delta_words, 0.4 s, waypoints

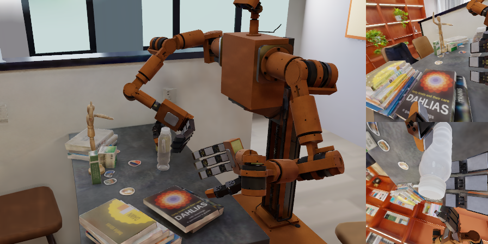R -86 640 1467, -52 41 -75, -73 24 64, 49, tips -131 -49 135, -158 -114 130, -126 -136 130, -101 -159 116. L 77 612 1078, -87 37 -33, -44 -29 85, 121, tips -132 38 143, -217 178 106, -191 208 105, -161 232 94. Camera 761, 0 34 94, 100 0 0

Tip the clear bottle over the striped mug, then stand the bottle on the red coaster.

R tipaway 0 close 12t501500500i501502494m511510495r512512497 L tipaway 0t500500500i501499501m500500500r500500500
